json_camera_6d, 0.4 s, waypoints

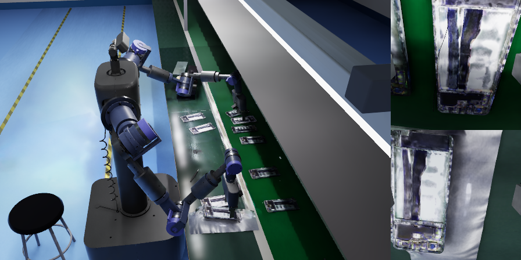R 156 356 1582, 3 83 56, 14 55 -82, 90. L 308 -97 2336, 15 82 56, -27 -51 82, 90. Camera 1289, 0 -83 -56
{"right": {"position": [0.156, 0.356, 1.582], "rotation": [0.990, -0.099, 0.099, 0.137, 0.549, -0.824], "gripper": 0.090}, "left": {"position": [0.308, -0.097, 2.336], "rotation": [-0.950, 0.276, -0.144, -0.272, -0.509, 0.817], "gripper": 0.090}}

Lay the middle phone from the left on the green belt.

{"right": {"position": [0.156, 0.356, 1.582], "rotation": [0.990, -0.099, 0.099, 0.137, 0.549, -0.825], "gripper": 0.090}, "left": {"position": [0.200, -0.062, 2.292], "rotation": [-0.927, 0.210, -0.310, -0.373, -0.456, 0.808], "gripper": 0.090}}
